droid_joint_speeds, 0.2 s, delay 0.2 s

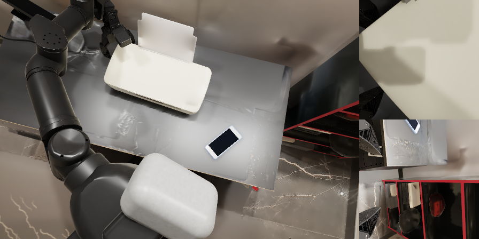R joints 32 -8 -59 -140 -1 43 78, 273 -443 208, 75 31 -59, 39 -92 2, 92. L joints 114 109 88 -45 6 -39 -71, 343 575 57, -17 -17 -97, -97 23 13, 92. Camera 149 13 1102, 15 15 -98, 70 -72 0

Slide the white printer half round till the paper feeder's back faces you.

[0.00, 0.00, 0.00, 0.00, 0.00, 0.00, 0.00, 0.00, 0.04, -0.09, -0.01, -0.12, 0.03, 0.00, 0.03, 0.00]
